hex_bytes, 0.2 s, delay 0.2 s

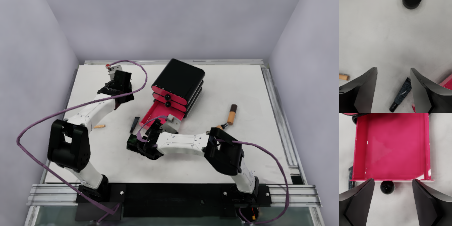R -53 857 420, 23 47 85, 81 39 -43, 54. L -239 817 579, -24 69 68, 94 1 33, 51. Camera 959, -1 86 51, 100 2 0

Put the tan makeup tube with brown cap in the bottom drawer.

8CD9118A17D47CD77C6428008008008008008006A4
